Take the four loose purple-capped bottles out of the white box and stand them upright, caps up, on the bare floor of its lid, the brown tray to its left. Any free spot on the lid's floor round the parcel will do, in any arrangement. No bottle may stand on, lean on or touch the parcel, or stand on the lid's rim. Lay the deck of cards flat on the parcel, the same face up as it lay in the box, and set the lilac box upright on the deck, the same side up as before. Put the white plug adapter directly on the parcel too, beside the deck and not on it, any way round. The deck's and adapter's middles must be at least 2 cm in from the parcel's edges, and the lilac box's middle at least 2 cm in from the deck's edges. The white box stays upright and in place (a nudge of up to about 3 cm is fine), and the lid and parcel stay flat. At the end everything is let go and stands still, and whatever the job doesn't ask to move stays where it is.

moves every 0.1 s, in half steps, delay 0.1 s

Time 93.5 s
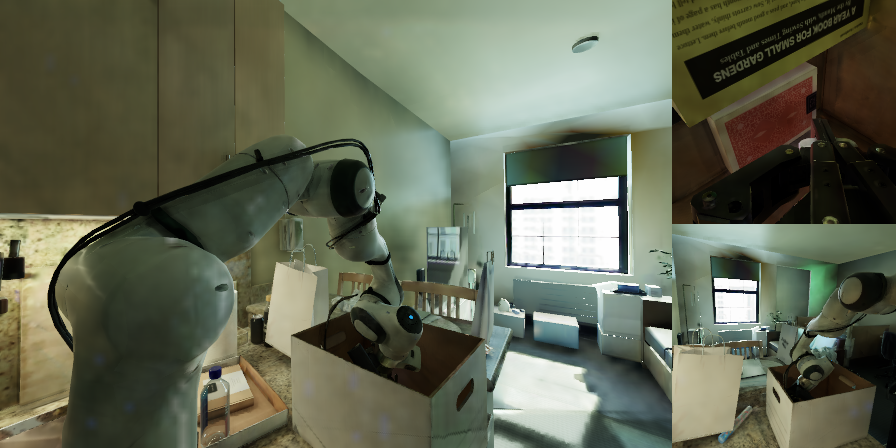C499 R526620468479575563449437558000e492479378

R480520539493510510500
R484522535494508508500
R486526531495506506500
R489528528495506506500
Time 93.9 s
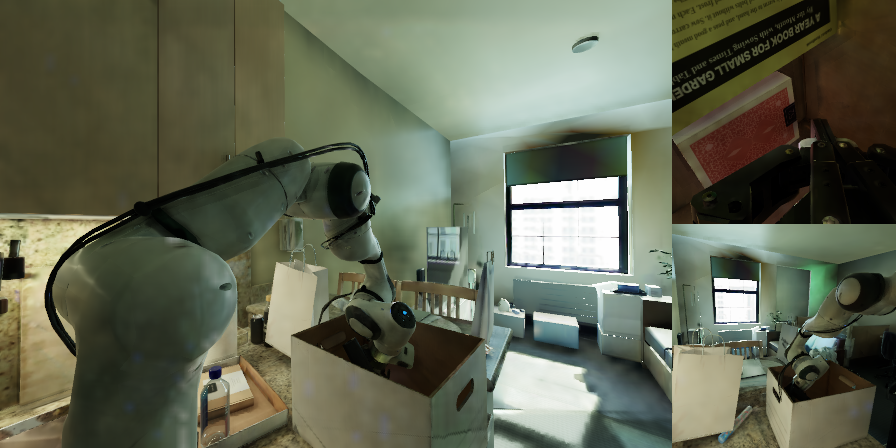C499 R523620472478575562454436562000e490480380

R491528524496506505500
R494528523496504505500
R492528523496504505500
R491528524496504505500
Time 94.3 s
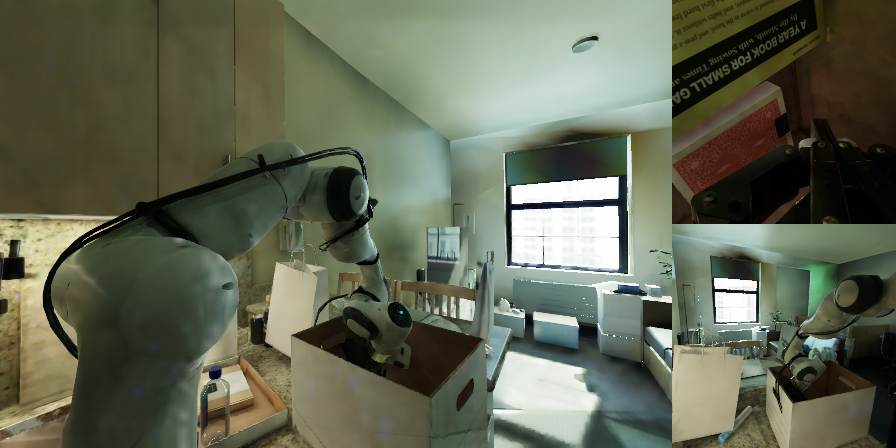C499 R521621474477576561457436564000e490482382

R494528523497504503500
R496524518
R500522515
R501520512
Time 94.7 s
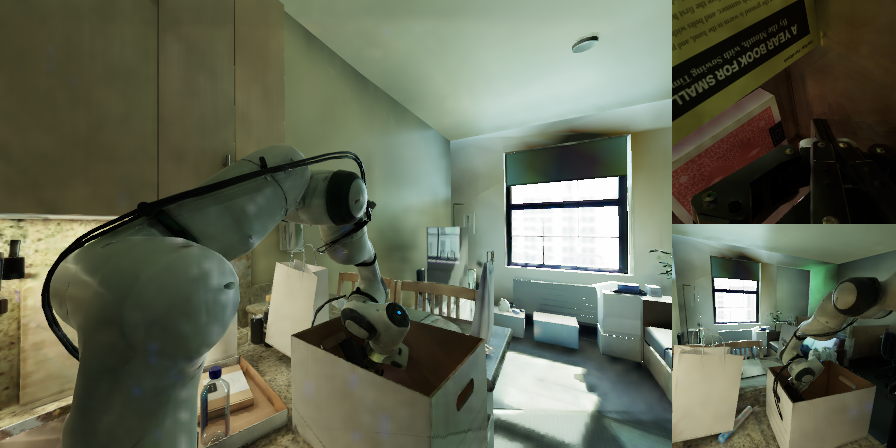C499 R519622476476576560459436565000e489483383

R503518512
R502518510
R502518510
R502514505
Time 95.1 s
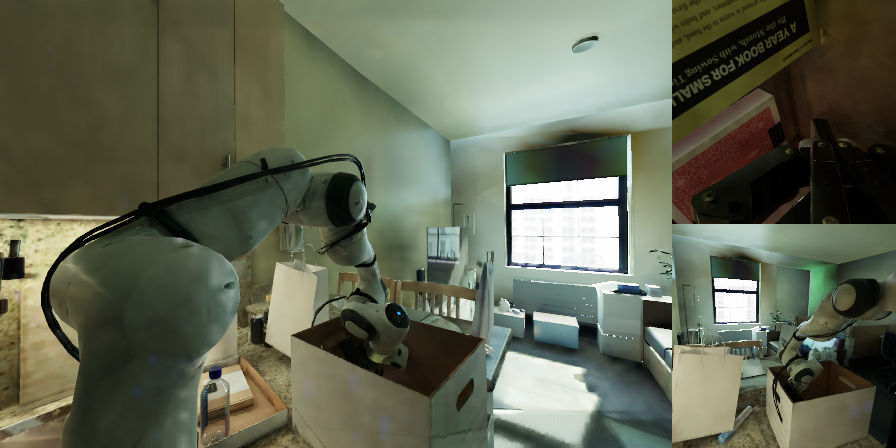C499 R519623477476576560459436565000e489484383

R503508503
R504502502
hold
R501496498
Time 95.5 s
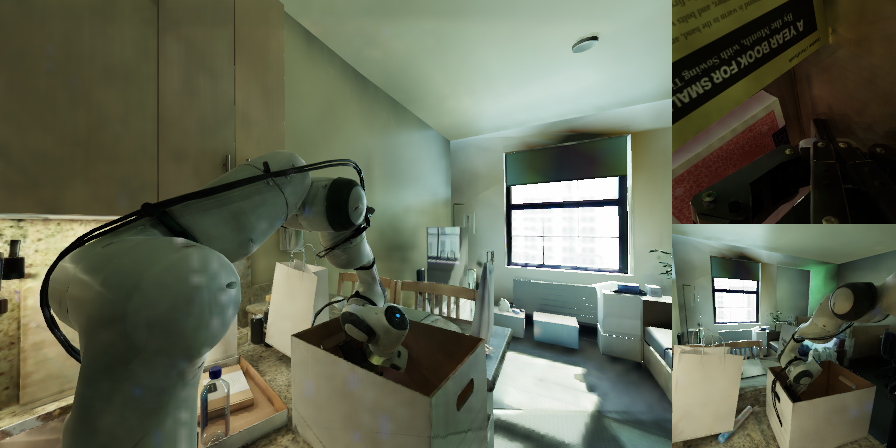C499 R520625478477577560459436566000e489486384

R499496497
R497498497
R497498497
R497498497
R497498497
R497498497
R497498497
R497498497
R497498497
R497498497
R497498497
R497496497
R498496499
R498496499
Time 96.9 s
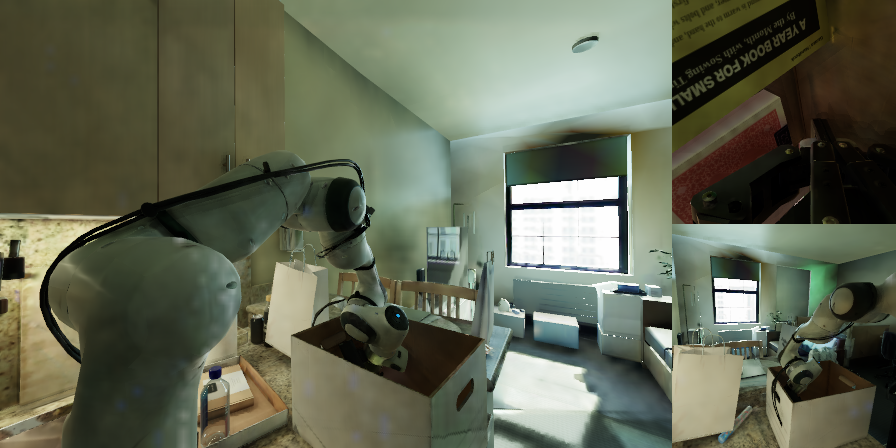C499 R520625478477577560459437566000e489486384

R500494500
R516486485502498496500
R530478472506496492500
R547478456509492486500
R558480445512490484500
R563482439513490482521
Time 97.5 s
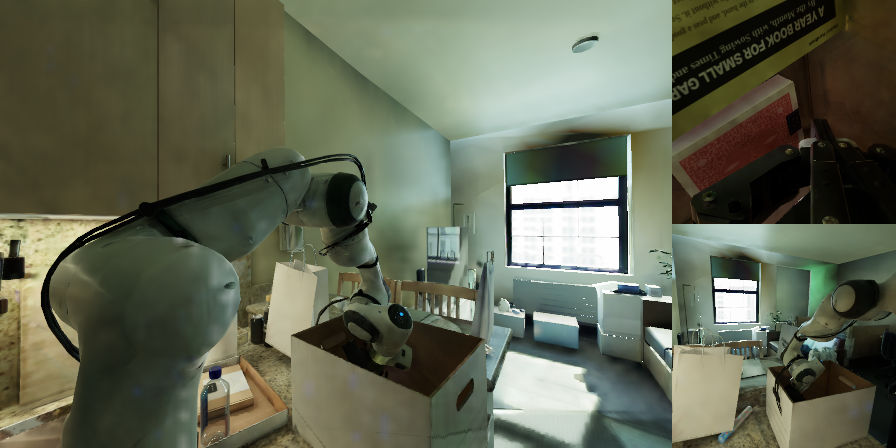C499 R524623474479577560455438564000e490484382

R561484440513490482521
R539486458510492487517
R533486467509492489508
R527486475509492489500
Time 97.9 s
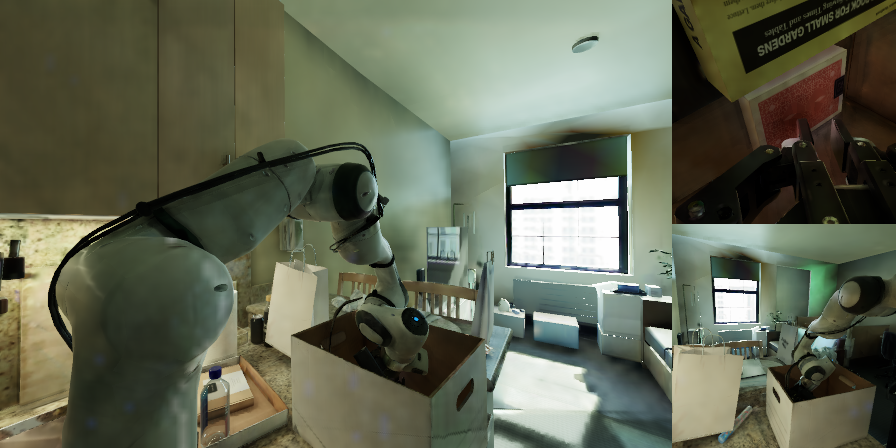C499 R533622465483577562448439561021e494481378

R526488477509492489500
R523488480509494491500
R521492483509496491500
R519494487508496493500
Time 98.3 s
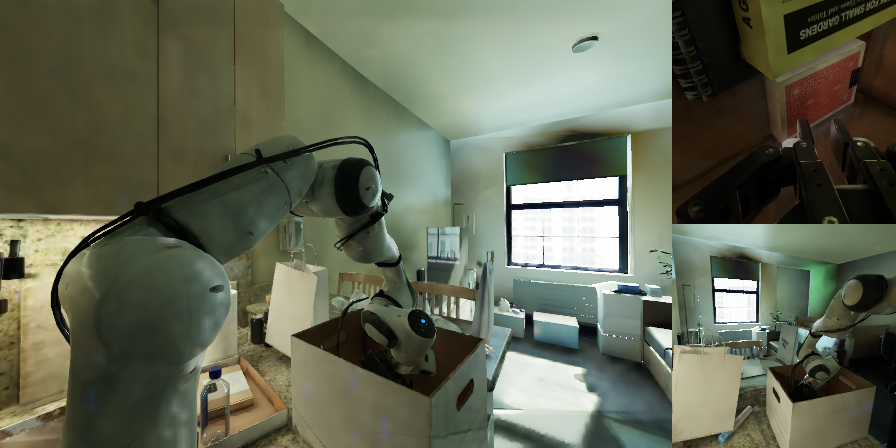C499 R537621461485576563443441557020e495480376

R517498488508496493500
R516498490507496494500
R518498490507496494500
R517498492507496494500
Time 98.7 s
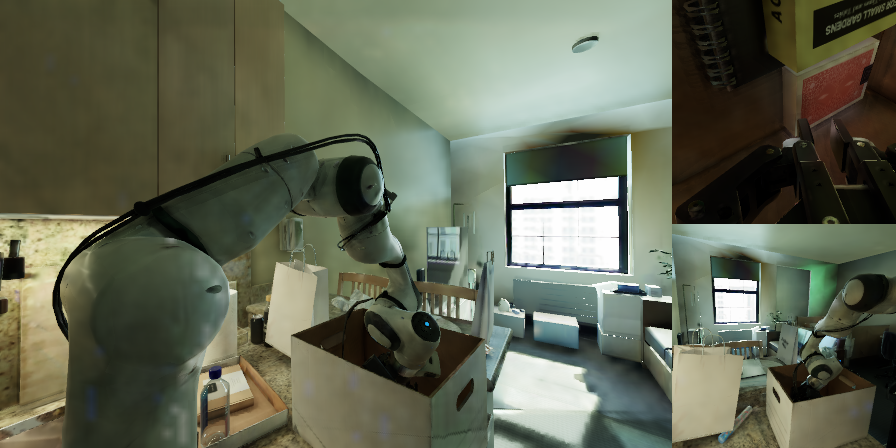C499 R539621458486576564440442556020e496479375

R516498494507498494500
R510498498506498496500
R506498501506498496500
R505498504505498498500
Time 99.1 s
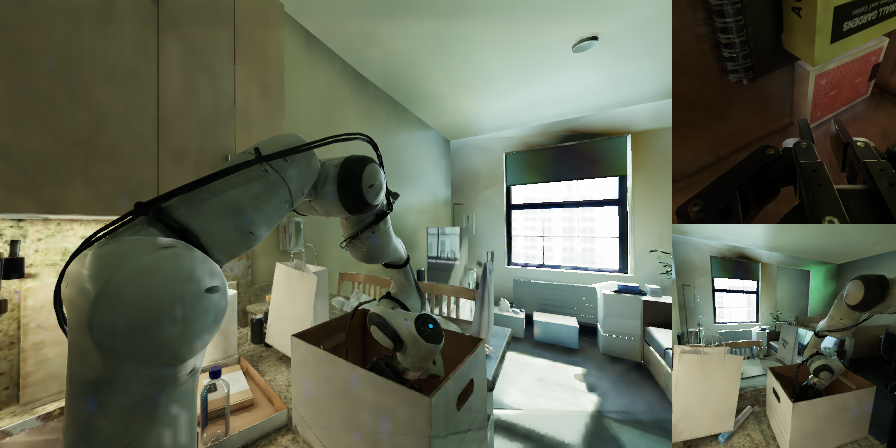C499 R541622457487576564439443555020e497479375

R505498504505500498500
R505498504505500498500
R505498504505500498500
R503498503
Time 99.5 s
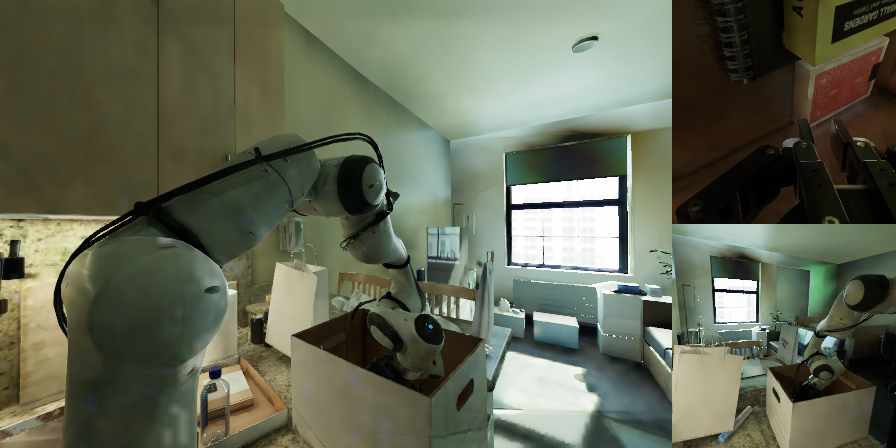C499 R541622457487575564439443554020e497479374

R503498503
hold
hold
hold
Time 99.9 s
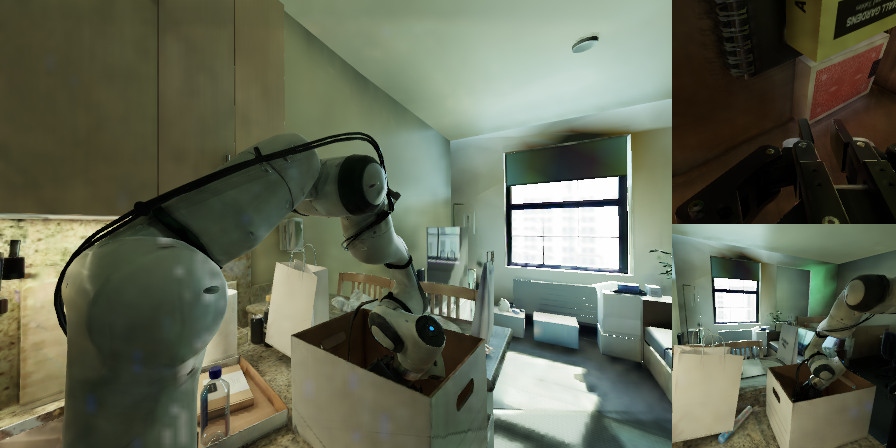C499 R542621457487574566438442553020e497479374

hold
hold
hold
hold
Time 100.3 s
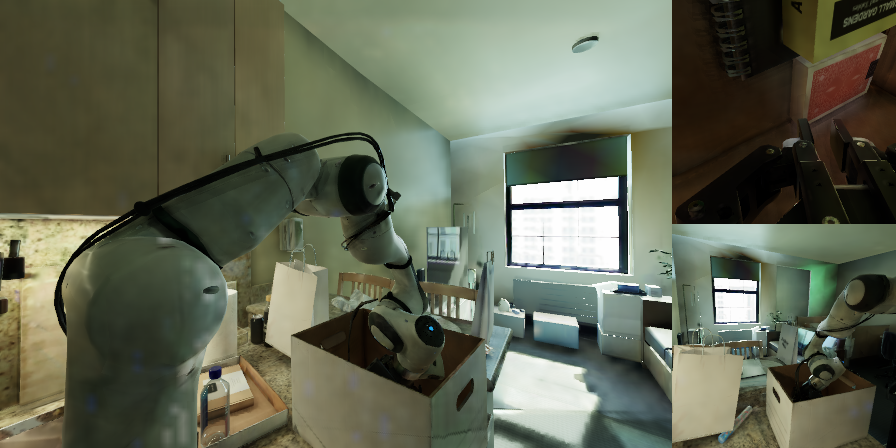C499 R541621457487574566438442553020e497479374

hold
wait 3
R485498513498502504479
R470494528498504510479
R452498542493508515482
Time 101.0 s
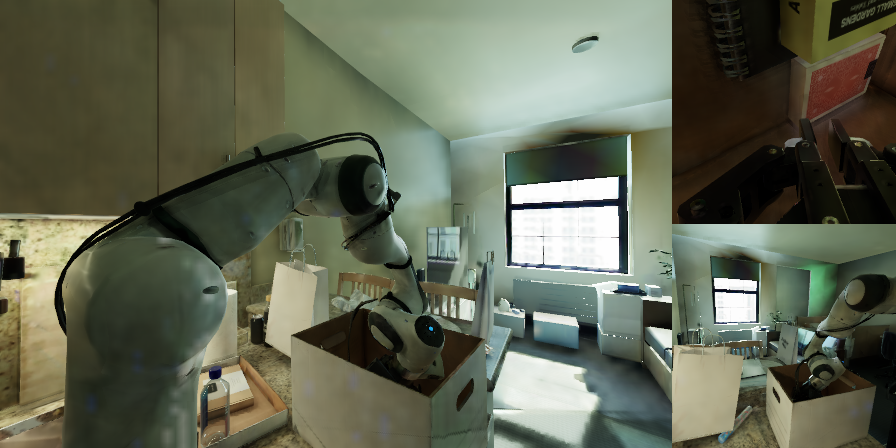C499 R541621458487574566439441553012e497479374

R443502553492512518493
R438508557486512520500
R438514557485510519500
R459516541487508514500
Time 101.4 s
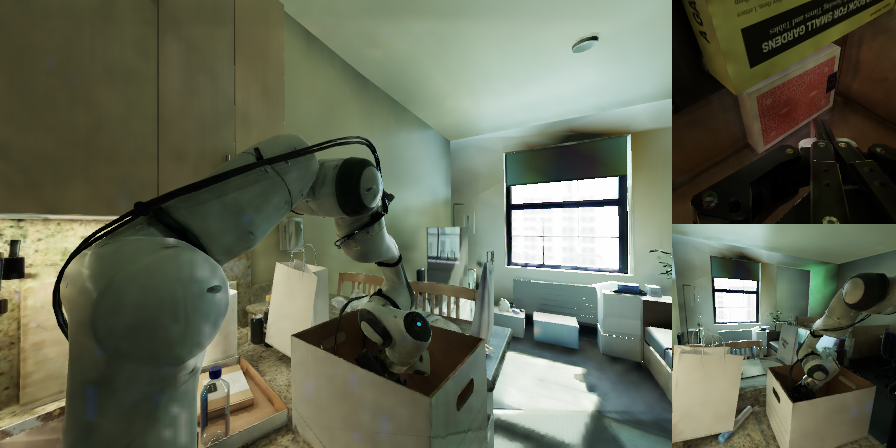C499 R532620466482573566447436556000e495479376

R468520536486508511500
R474522532486508511500
R477522531488508512500
R481522527490506508500
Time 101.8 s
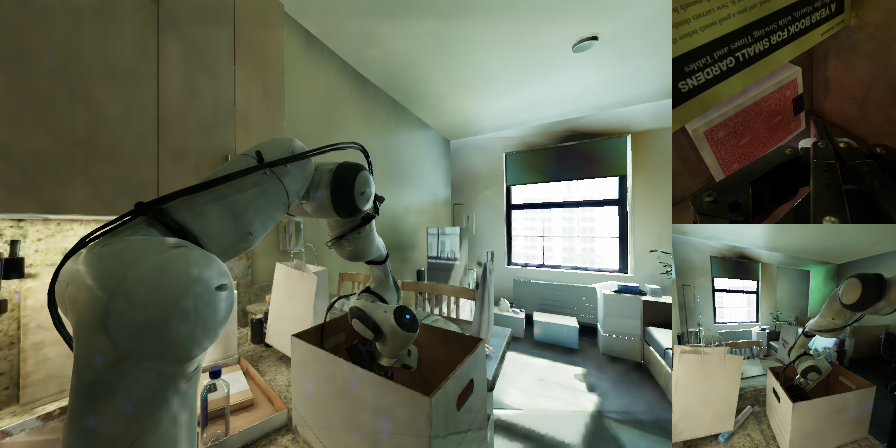C499 R525620471479574564453435559000e492480379

R485524524490506507500
R486526520489506506500
R490528517489504504500
R490528517489504504500
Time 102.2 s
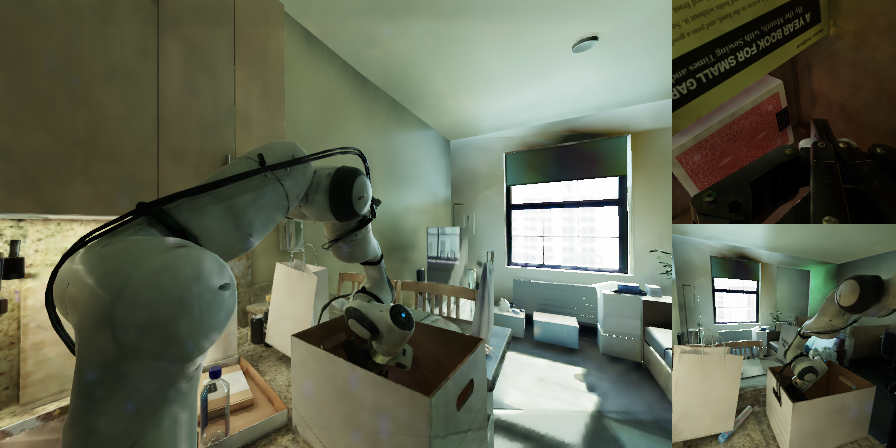C499 R522620474477574563456434562000e491481381

R490526517489504504500
R492526518491504505500
R492526516492504503500
R497524512493504501500
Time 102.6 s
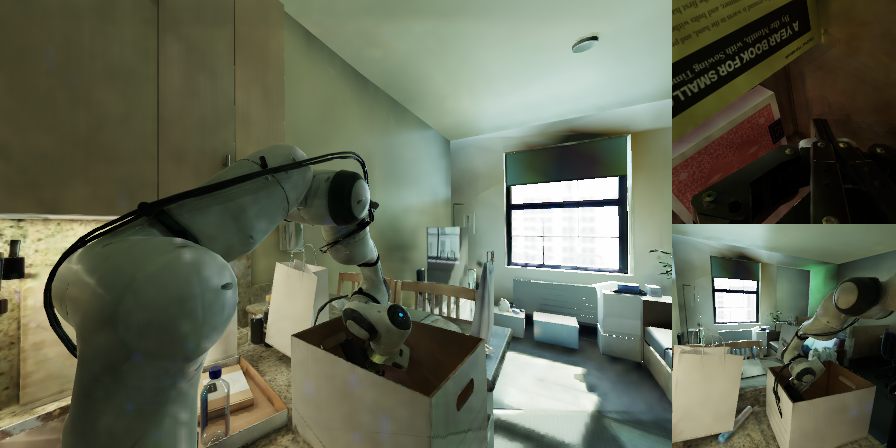C499 R520622476476575562458434563000e490483382

R498522508493502501500
R502518505494502499500
R502516505494502499500
R502516505494502499500
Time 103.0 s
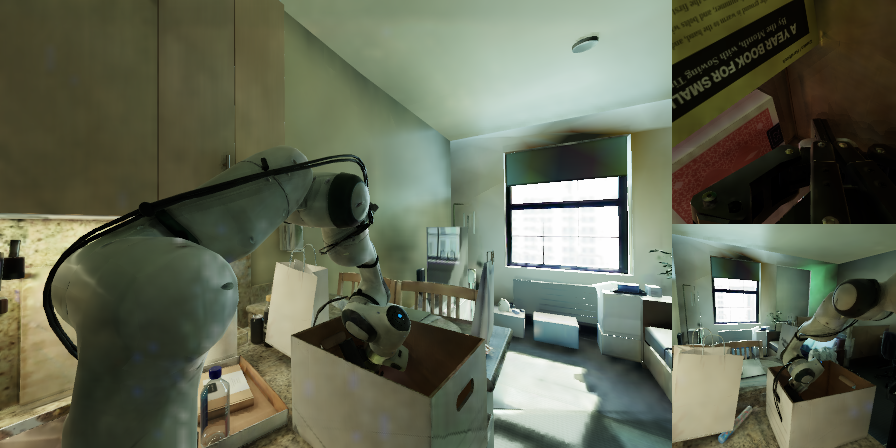C499 R519622477476575562459434563000e490484382

R502516505494502499500
R501514503494502499500
R501512503
R502508501
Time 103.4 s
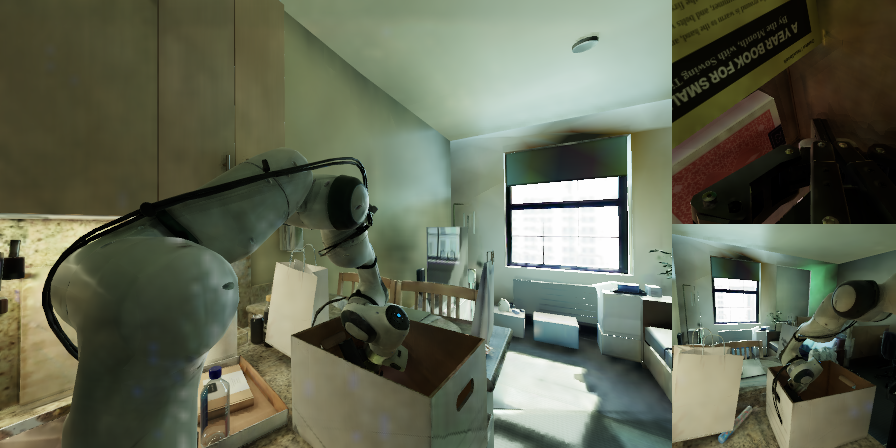C499 R519624477476576561460436565000e490485383

hold
hold
hold
hold
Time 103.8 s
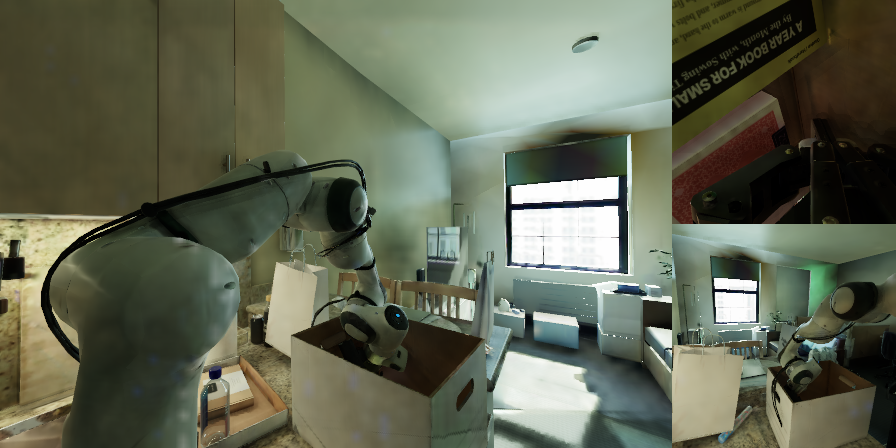C499 R519625478477577560460436566000e489486384

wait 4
R498496499
R498496499
R498496499
R498496499
R498496499
R498496499
R498498499
hold
R514488484502498496500
R529478470506496492500
R546478453509492486500
R554478439512490484500
R560480433513490482521
